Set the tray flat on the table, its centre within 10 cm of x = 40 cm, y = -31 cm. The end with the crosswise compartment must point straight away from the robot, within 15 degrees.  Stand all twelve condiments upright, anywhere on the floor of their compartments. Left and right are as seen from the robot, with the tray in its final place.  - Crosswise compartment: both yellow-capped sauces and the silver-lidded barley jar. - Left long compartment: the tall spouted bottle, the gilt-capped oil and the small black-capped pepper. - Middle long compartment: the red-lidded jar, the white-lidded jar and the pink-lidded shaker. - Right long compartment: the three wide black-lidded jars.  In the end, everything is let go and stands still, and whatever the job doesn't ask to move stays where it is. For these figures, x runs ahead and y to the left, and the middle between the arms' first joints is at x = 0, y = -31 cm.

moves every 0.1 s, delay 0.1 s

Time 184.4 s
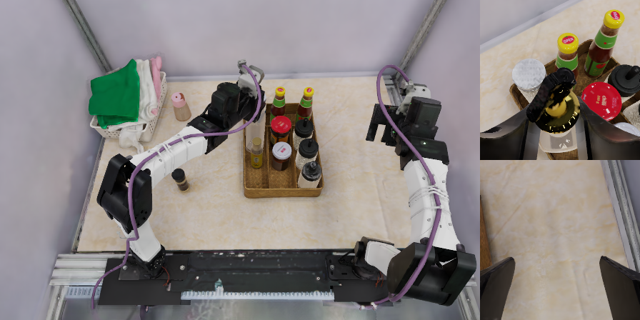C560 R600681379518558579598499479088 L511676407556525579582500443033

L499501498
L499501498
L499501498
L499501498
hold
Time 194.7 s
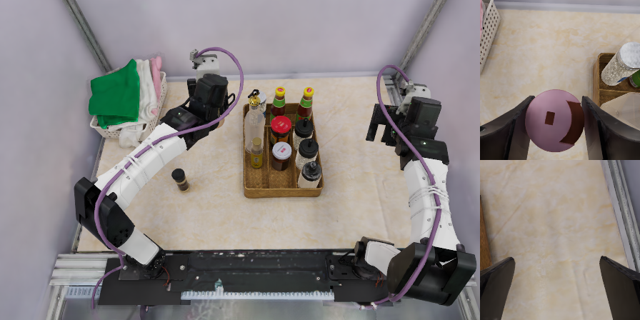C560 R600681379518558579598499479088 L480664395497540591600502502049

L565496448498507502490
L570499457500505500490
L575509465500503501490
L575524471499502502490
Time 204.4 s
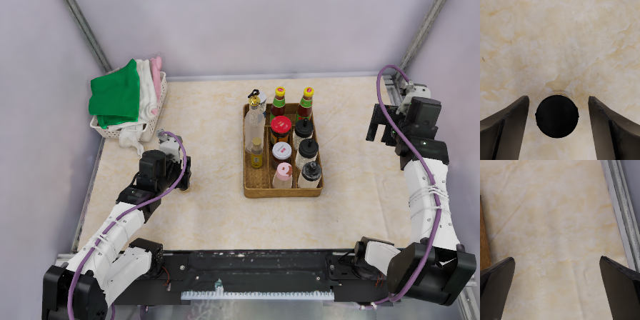C560 R600681379518558579598499479088 L447713367518558580597501477063

L500509502
L500505501
L500506500
L499507498
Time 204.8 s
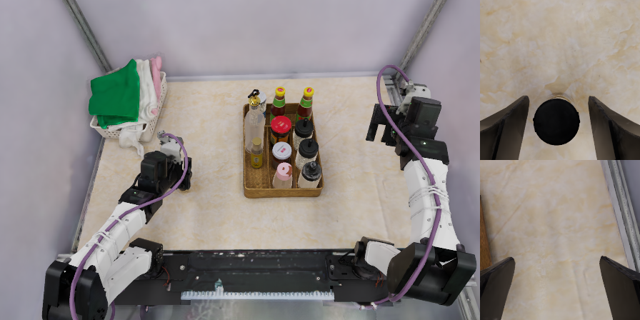C560 R600681379518558579598499479088 L447712368518556581597501477063

L499508498
L499508497
L500505498
L500502499
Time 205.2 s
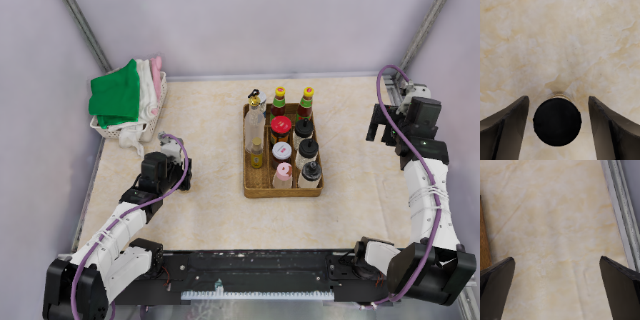C560 R600681379518558579598499479088 L447714367518558580597500478063

hold
hold
L500499500501500500460
L500499500501500500460
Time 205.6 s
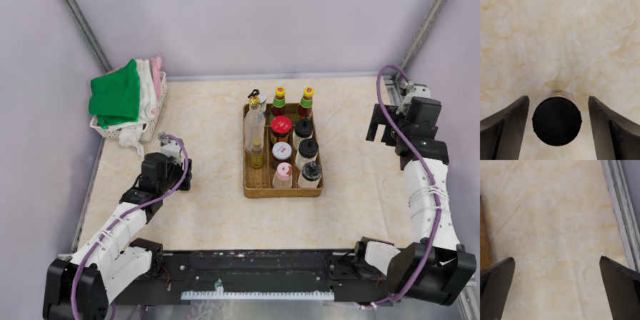C560 R600681379518558579598499479088 L447714367518558580597500477052

L500499500501500500460
L500499500500500500462
L500500500500500500462
L500499500500500500462
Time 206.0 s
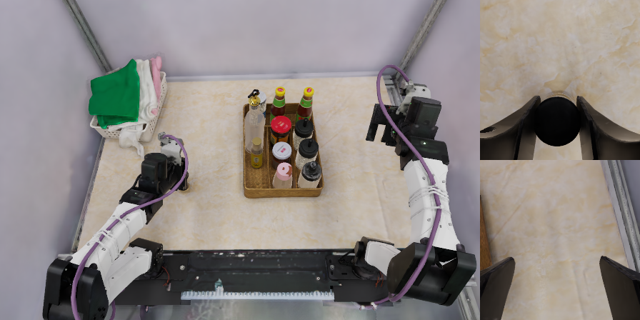C560 R600681379518558579598499479088 L447714367518558580597500477039

L500490498499500501490
L499480497
L513467498498505501490
L525454502498510500490
L546445507500517500490
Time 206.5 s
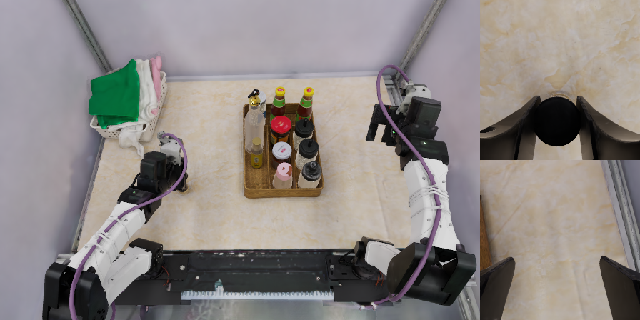C560 R600681379518558579598499479088 L448709366520560578597500475039

L559447507499522500490
L567457504498523501490
L569462503499521502490
L575466502501518501490
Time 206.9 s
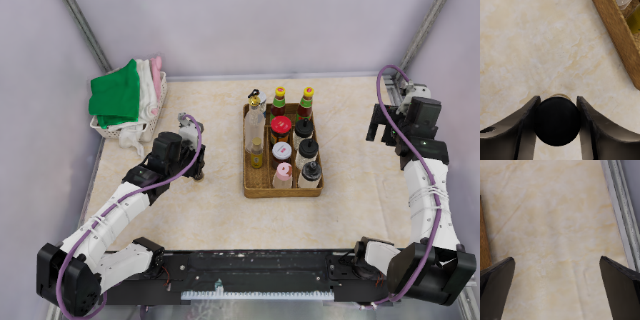C560 R600681379518558579598499479088 L468696369537561570588500453039

L580466502503516500490
L583467503504514499490
L583468505505513497490
L574475503504512495490
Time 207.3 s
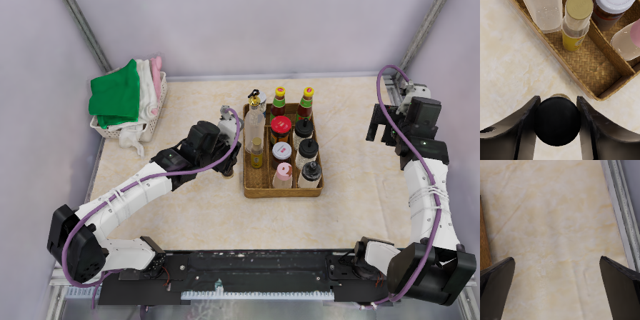C560 R600681379518558579598499479088 L495691367551562560575501434039

L565482501504512493490
L543491501504507494490
L528497503504504495490
L518491504504502495490
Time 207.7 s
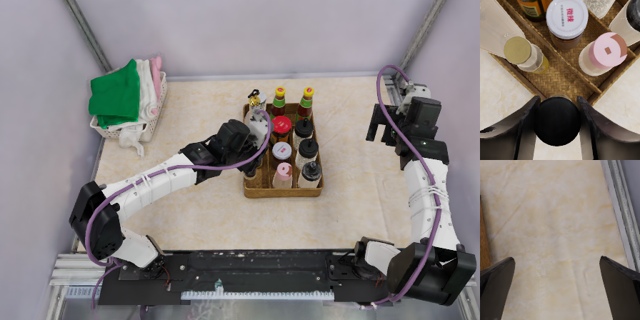C560 R600681379518558579598499479088 L508694366557562554568501427039

L513488504504501495490
L510489503503501496490
L509490502502501496490
L509491501502501497490
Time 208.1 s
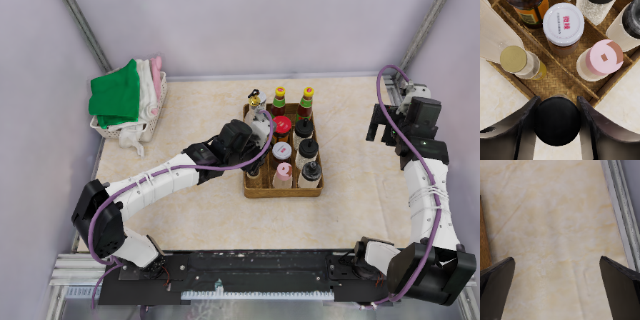C560 R600681379518558579598499479088 L509693367558560555568501427039

L509491501502501497490
L508491501502501497490
L507492501502500497490
L505492502
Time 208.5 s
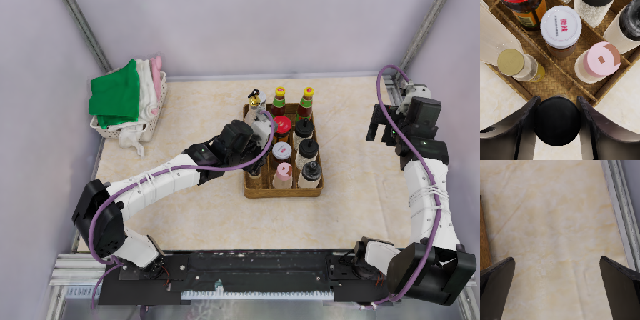C560 R600681379518558579598499479088 L510693367559559555568501426039

L503493502
L502494502
L501495502
L500496501
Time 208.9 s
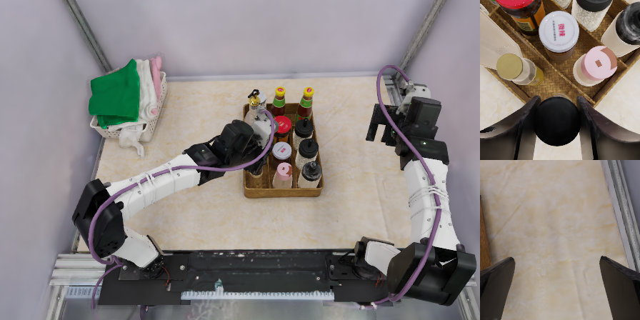C560 R600681379518558579598499479088 L511691367560558556567501426039

L500498501
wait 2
L500504502
L502508502501500499490
L502519502
